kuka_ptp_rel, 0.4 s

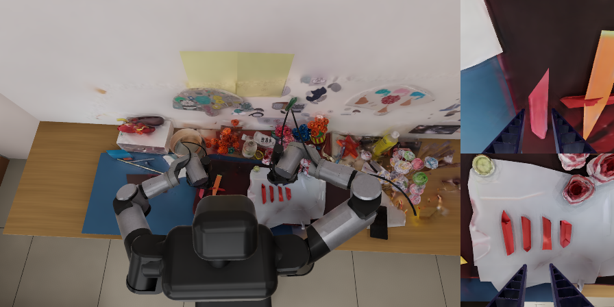R joints -90 -82 89 -120 -95 70 -33, 296 -257 135, 0 0 -100, 0 -100 0, 28. L joints -53 39 -55 -102 59 94 37, 319 106 20, 0 -1 -100, -24 -97 1, 32. Camera 7 -46 1308, 35 1 -94, -3 -100 -2

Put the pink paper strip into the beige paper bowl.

R: GRIP(27.4)
L: PTP_REL {A1 -2.12, A2 1.17, A3 -2.85, A4 0.17, A5 1.76, A6 -2.12, A7 -1.22}
L: GRIP(30.9)
